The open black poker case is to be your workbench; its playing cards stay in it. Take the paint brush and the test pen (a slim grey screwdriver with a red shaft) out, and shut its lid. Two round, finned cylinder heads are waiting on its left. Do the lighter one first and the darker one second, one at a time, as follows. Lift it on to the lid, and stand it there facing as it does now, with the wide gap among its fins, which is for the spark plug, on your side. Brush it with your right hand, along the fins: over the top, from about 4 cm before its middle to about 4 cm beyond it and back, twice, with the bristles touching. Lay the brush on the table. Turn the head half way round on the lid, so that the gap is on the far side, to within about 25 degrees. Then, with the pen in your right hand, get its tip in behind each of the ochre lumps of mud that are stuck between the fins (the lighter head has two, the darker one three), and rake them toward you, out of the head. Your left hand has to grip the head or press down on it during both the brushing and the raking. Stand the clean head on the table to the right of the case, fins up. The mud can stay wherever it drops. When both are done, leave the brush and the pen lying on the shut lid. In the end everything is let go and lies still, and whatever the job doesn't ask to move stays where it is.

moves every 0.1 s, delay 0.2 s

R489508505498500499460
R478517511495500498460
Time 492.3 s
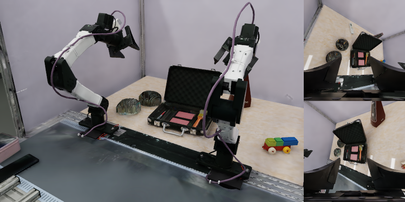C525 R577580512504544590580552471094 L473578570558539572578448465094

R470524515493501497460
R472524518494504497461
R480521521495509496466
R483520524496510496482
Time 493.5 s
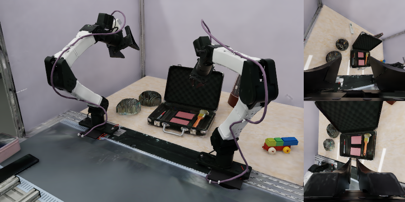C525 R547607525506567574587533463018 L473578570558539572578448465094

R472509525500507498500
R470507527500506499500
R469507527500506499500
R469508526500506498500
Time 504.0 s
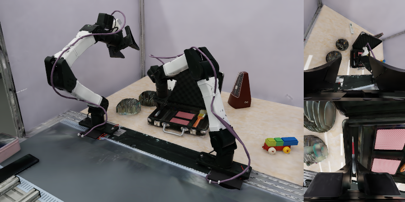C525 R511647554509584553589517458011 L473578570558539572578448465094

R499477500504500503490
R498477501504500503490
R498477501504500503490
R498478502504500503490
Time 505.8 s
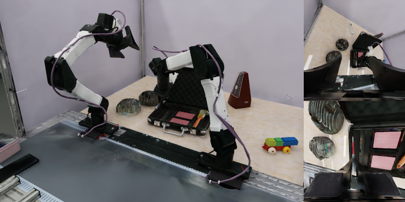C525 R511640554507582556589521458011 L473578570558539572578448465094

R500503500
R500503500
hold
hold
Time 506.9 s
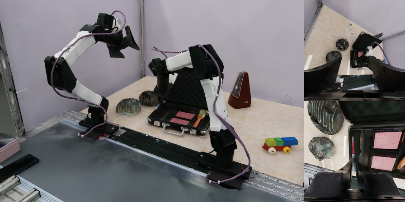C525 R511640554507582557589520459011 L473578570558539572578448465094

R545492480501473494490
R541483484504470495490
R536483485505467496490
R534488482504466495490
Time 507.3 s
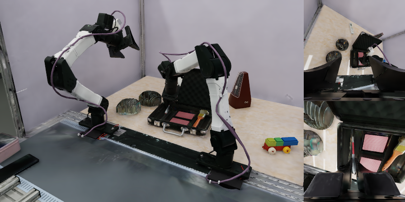C525 R525642549504583556596512475011 L473578570558539572578448465094

R535493480503465494490
R535495479503465494490
R534495478503465494490
R533494478503464494490
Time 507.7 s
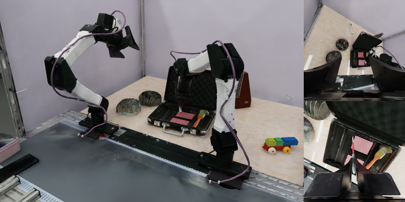C525 R537639545495582557600507498011 L473578570558539572578448465094

R532494478503464495490
R533496476503463495490
R532499473501463494490
R531501470500463494490
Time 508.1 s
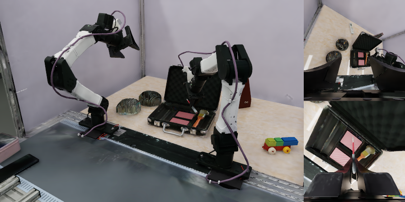C525 R552637542485581557596498527011 L473578570558539572578448465094

R529501469500463494490
R529502467499462495490
R529502466499462496490
R527502467499462496490
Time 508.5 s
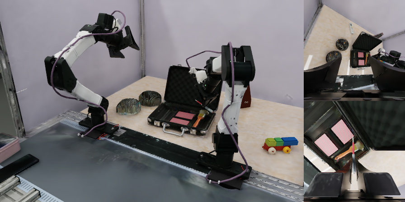C525 R566636537478582552585490552011 L473578570558539572578448465094

R525500469501462497490
R523500474502462497490
R522503476502462498490
R521511476501462499490
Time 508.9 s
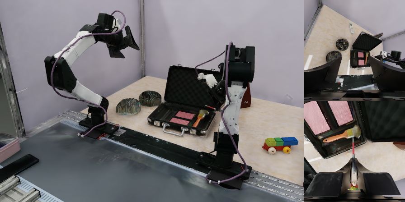C525 R580637529472586544566484573011 L473578570558539572578448465094

R520517475500463499490
R517521475500464500490
R515522477501465501490
R504526484497473505490
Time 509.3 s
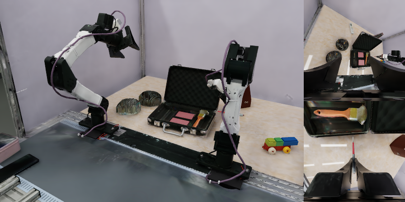C525 R592642523468589533541481589011 L473578570558539572578448465094

R494527489494481509490
R486526492491489511490
R485519492492494510490
R485514491492497510490
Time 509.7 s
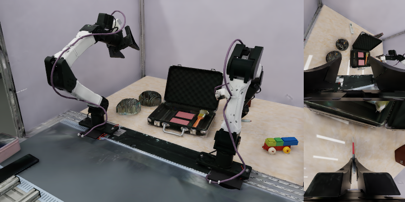C525 R597649521463590524523484596011 L473578570558539572578448465094

R485511491493498509490
R485511491493498509490
R485508490494498509490
R485507490494498509490
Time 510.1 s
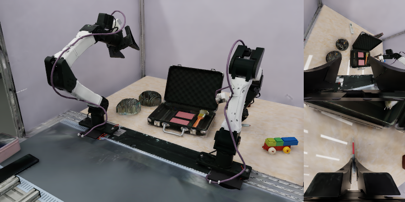C525 R597655521460590517521491597011 L473578570558539572578448465094

R485506491494499509490
R485507491493499509490
R484508489493499509490
R484507489493499509490
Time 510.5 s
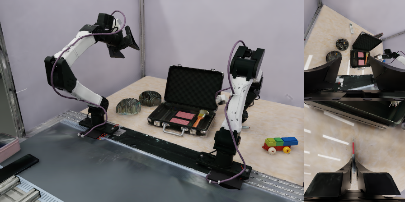C525 R598658522458590515521494598011 L473578570558539572578448465094

R484503489494500509490
R484500489495500508490
R484499489496500508490
R484499490496500508490
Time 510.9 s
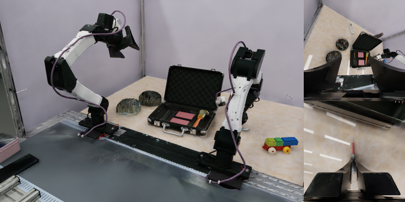C525 R598660521457590512521497598011 L473578570558539572578448465094

R484499489496500508490
R485499490496500508490
R486499492497500507490
R489500495498500505490
R493500497499500503490
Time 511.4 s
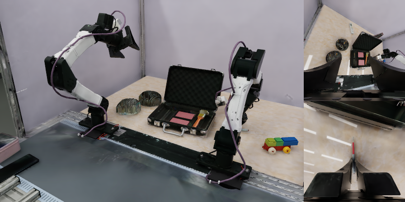C525 R595660519454588510521500598011 L473578570558539572578448465094

R497501498
R499501498
R500502498
R500502498
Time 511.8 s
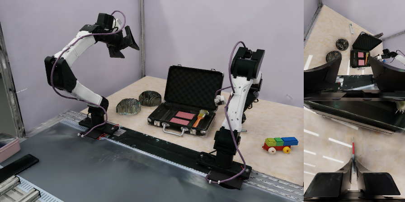C525 R594659519451587509521501598011 L473578570558539572578448465094

R501502499
hold
hold
hold
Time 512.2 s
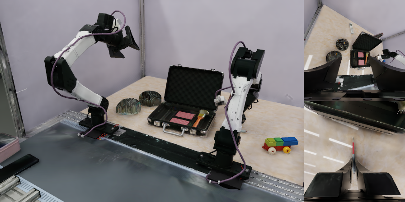C525 R593659519451587509521502598011 L473578570558539572578448465094

R501500501501500500537 L508503503502505506481
R501499501501500500537 L516507507503510512481
R501488501501499500532 L523510511504514518487
R500477501 L525509514506516520500
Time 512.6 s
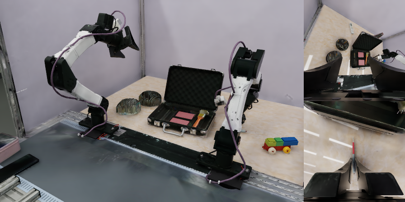C525 R593660519451587509521502598045 L474579570559541570579451463076

R498470502502505501500 L523504514509517520500
R498463506505512501500 L521500512511517519500
R496461509508519501500 L521498511512519518500
R494461510509525502500 L521499511512519518500
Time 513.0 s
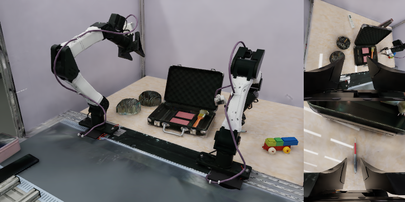C525 R592657518450586508522504597047 L484586574560553560580467449075

R492466508509528504500 L520500511512520518500
R492471509508530505500 L521501511511521518500
R494473512509531505500 L522502511511522517500
R495472514510531504500 L522502510510522517500
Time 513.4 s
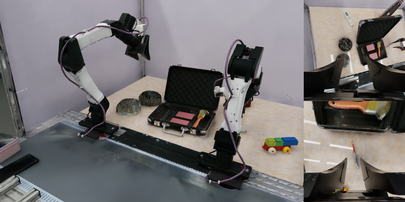C525 R589648518452584524543499590047 L491589578561560552572485433075

R495472516511531504500 L522503509510523516500
R495471517512531504500 L523502508509524515500
R495472519512530504500 L524502507509525515500
R495472520512530505500 L524503506509526514500
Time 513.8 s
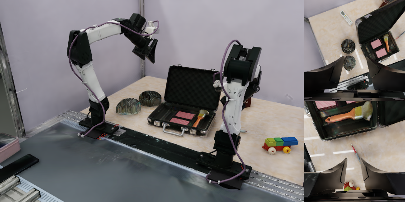C525 R587643518458581541567497574047 L498592583559567545559502419075

R495474522513530504500 L525503506508527514500
R496476522513531504500 L524504505508527513500
R497479523512532503500 L525504506507527513500
R499480525513533502500 L524505504507528512500
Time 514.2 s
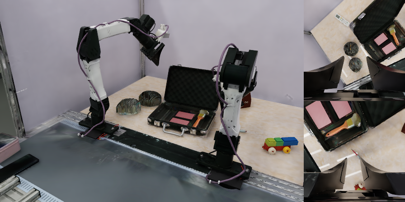C525 R583639520465577554582497558047 L505595586558572537541513410075

R500482527513534501500 L524505504506528512500
R501483528514535501500 L524505504506528512500
R502482531515536501500 L524505503506529511500
R503482532516536501500 L524506502505529511500
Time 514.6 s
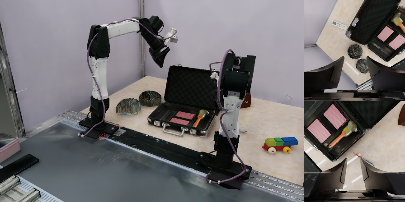C525 R577638523479573564594499533047 L514599591556578527514523404075

R503481533517537501500 L523507501505530511500
R503480533518537501500 L523507502504530510500
R503478533519538501500 L523507501504530510500
R504477533519538501500 L522508500503530510500
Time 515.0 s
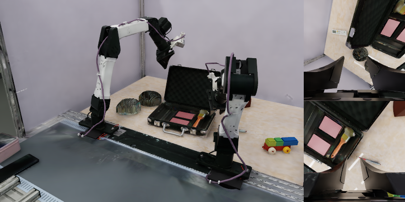C525 R574640526493572569599499511047 L522601594553582519490529405075

R504479532519539502500 L513505495501523508500
R504482531518539503500 L505503490499516505500
R503482530519539503500 L497500486497510504500
R502481531520539503500 L497496487498506501500
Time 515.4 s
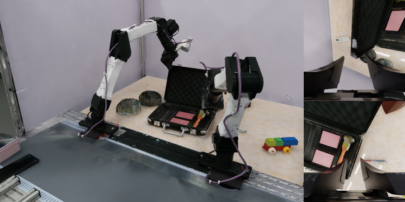C525 R569641532514567573598499481047 L529605598549586511465531412075

R500481532520532502500 L499494489498505500500
R499479534520524501500 L500496490498504499500
R500477532520518501500 L500496491498503499500
R500477530518514501500 L500495494
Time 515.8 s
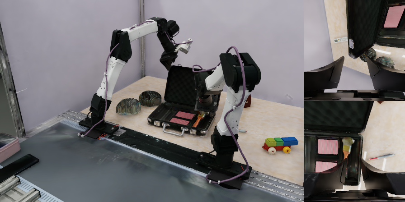C525 R566645534530566569592499461047 L528605597548587509462530413075

R499476529517511501500 L499495496
R498477528516509501500 L499495498
R498477527516508500500 L499494500
R498477526515507500500 L499494500
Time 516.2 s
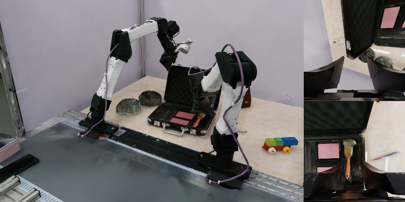C525 R564648536535564569589500454047 L528605595548587506460528413075

R498477526515507500500 L499495500
R498478525514507500500 L499495500
R499476524514506500500 L499495500
R500474523514506501500 L500498501
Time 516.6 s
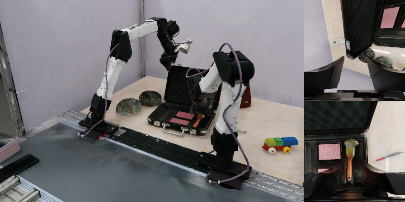C525 R563650537536563569589501454047 L528605595549587506460528413075

R502472523515506501500
R502472522514506501500 L501503502
R503473522514506500500 L501503501
R503473521513506500500 L501503502
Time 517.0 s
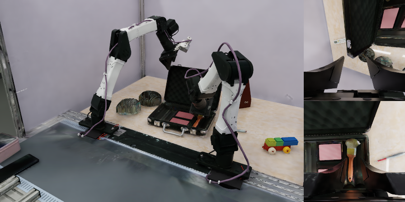C525 R562650538536563569589501454047 L528603594550587507460530413075

R503475519512506500500 L501503501
R502481514510505500500 L501503501
R501489507506503500500 L501503501
R500496502 L501503501
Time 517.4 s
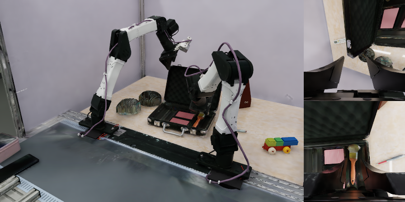C525 R563645543539556573586506450047 L528603594550587507460530413075

L501503501
L501503501
R500501498 L501503501
R500501498 L501503502
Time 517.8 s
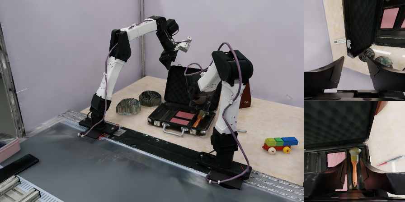C525 R563643544540553574586507449047 L528603594550587507460530413075

R500501498 L501503501
R500501498 L500503501
R500501498 L500502501
R499501498 L500503501
R499501498 L500503501
R500501498 L500503501
R500501498 L500503501
R500502498 L500503500
R500503498 L500502500
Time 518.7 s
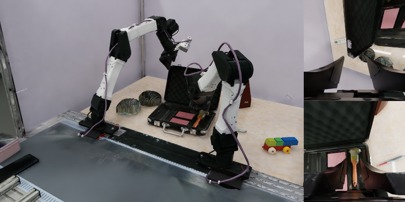C525 R563643544540553575586507449047 L528603595550586507460530413075

R500504498 L499501500
R500503498
R500503498
R500513499495501497500
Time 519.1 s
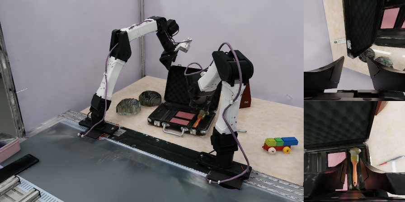C525 R563643544540553575586507449047 L528604595550587507460530413075

R500521499492502494500
R501524500490502493500
R501523501491502493500
R503515504494503494500
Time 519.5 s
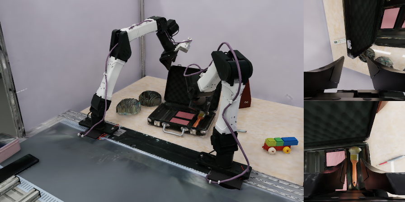C525 R562648542541557571586502449047 L528604595550587507460530413075

R503510506497503495500
R502508506498503496500
R502508505498503496500
R502507505499503496500
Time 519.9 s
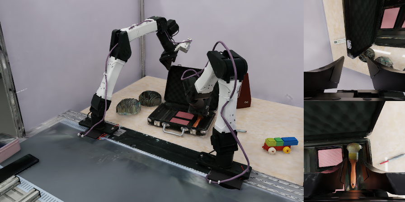C525 R563652542542560568586497449047 L528604595549587507460530413075

R502507506499502496500
R502508505499502497500
R502505506500502497500
R502502507501502497500
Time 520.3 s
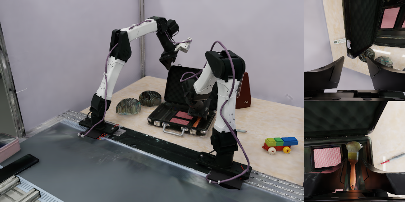C525 R563655542543562566586494449047 L528604595549587507460529413075

R502500508502502498500
R502499508502503498500
R502498508502503498500
R502498508502502498500
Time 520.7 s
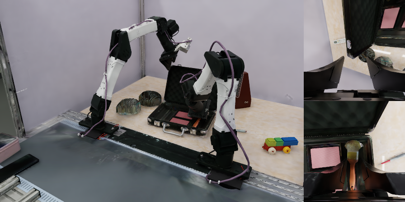C525 R563657541544562565586492449047 L528604595549587507460529413075

R501498507502502498500
R501498505
R501498503
R500499502
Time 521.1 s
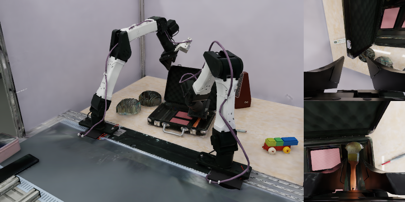C525 R563657543546561565585491448047 L528604595549587507460529413075

hold
hold
hold
R499501499500500500460
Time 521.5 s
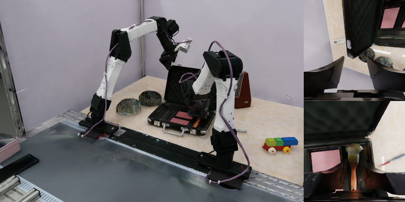C525 R563656543547560565585491447047 L528604595549587507460529413075

R499500499500500500460
R500501499500500500465
R500500499500500500467
R501500499500500500467
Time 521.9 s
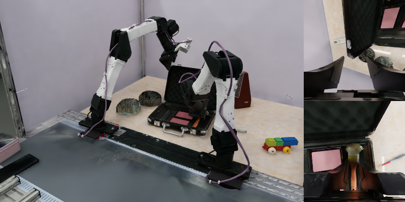C525 R563656543546560565585491448034 L528604595549587507460529413075

R501500499500500500467
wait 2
R501491500502500501490
R501481500503500502490
R501468499507500503490
R502456499510500503490
R503449498512500504490
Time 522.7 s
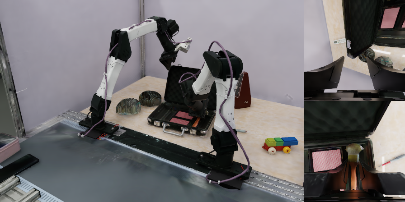C525 R563654544546559566585493447034 L528604595549587507460529413075

R505451494511500504490
R505470491505500502490
R504488490
R504503491497499499490
